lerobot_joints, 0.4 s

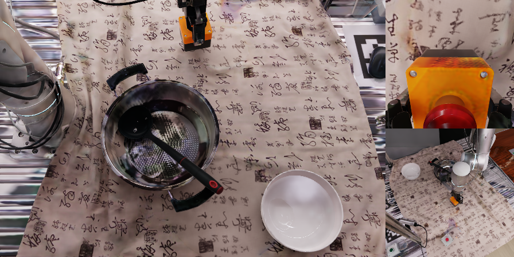R joints 24 -15 21 136 -10 59 40, 365 232 79, 0 0 -100, 22 -98 0, 73. Camera 361 -347 832, 0 36 -93, 100 0 0
{"j1.pos": 23.8, "j2.pos": -14.7, "j3.pos": 21.5, "j4.pos": 136.1, "j5.pos": -10.1, "j6.pos": 58.8, "j7.pos": 40.4, "grip.pos": 77}

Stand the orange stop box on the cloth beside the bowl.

{"j1.pos": 22.4, "j2.pos": -14.7, "j3.pos": 20.9, "j4.pos": 136.1, "j5.pos": -10.1, "j6.pos": 59.0, "j7.pos": 37.4, "grip.pos": 35}
